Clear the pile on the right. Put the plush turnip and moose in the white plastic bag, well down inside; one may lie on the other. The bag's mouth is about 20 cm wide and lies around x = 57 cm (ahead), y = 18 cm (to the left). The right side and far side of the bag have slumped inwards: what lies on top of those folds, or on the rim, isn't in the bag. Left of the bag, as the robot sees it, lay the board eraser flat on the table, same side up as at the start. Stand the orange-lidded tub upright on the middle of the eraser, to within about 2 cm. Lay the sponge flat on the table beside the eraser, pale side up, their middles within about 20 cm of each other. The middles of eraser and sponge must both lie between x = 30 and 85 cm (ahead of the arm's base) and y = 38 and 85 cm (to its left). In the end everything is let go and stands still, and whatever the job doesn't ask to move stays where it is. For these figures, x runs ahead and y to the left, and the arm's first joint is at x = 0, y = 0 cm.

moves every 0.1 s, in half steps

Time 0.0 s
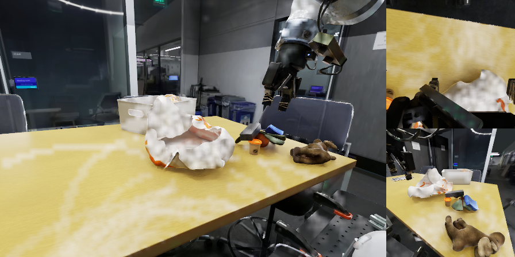C515 R557523379476597492424476440083e645433292

R503506526501514495500
R506512554503530489500
R509516580504542484500
R512520594505548481500
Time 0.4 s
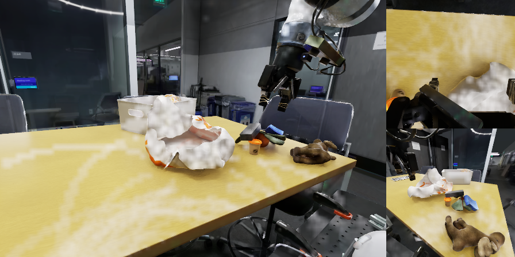C515 R557525385478598496416479450083e641431294

R511520600504550479500
R510522602504550479500
R510520602503552477500
R508520603503552477500
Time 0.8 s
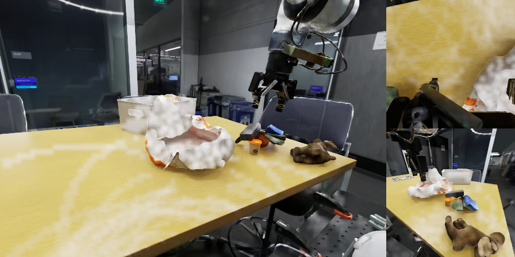C515 R559528398487599502404488473083e630426301

R507520602504552479500
R507520602504550479500
R507520602504550479500
R507520602504550479500
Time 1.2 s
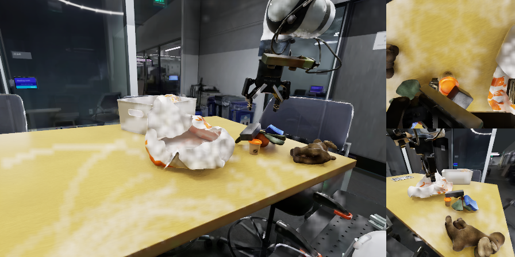C515 R561531411498600506400498499083e620422311

R506520603504552479495
R506520603503552482495
R505522601503552482495
R505522601503552482500
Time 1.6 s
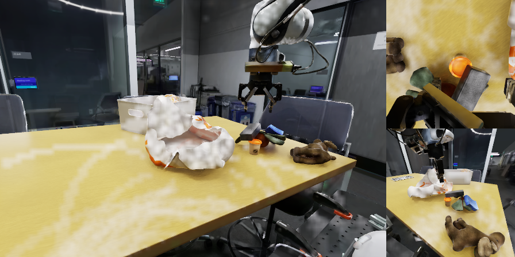C515 R562533425508599508403506525078e612421324

R506520600502552480500
R507518593500550479500
R506512570498536485500
R505510562498536485500
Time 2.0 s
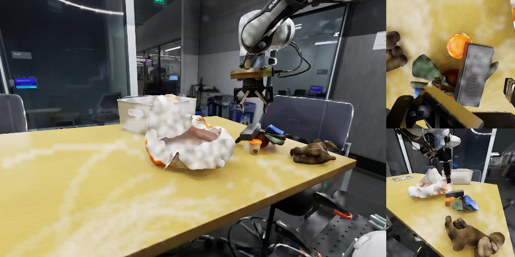C515 R563537437517598507412512546077e607423337

R507508553500536484500
R506504543501532486500
R504512532500522488500
R505518520499512494500
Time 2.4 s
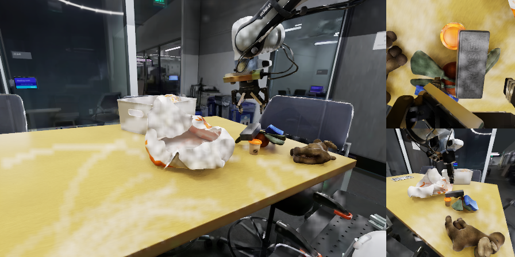C515 R563539442522597505419515557077e604425345

R505520513499506494500
R508518509500504496500
R506514510
R505514513
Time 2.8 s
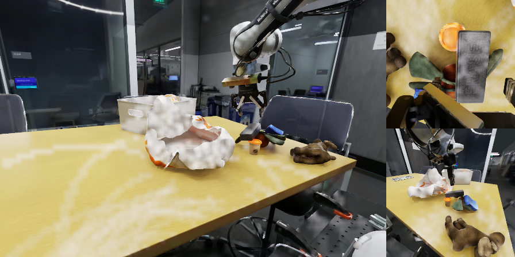C515 R564542443523597504421517558077e603426348

R503514514
R503514514
R505510513
R504504511
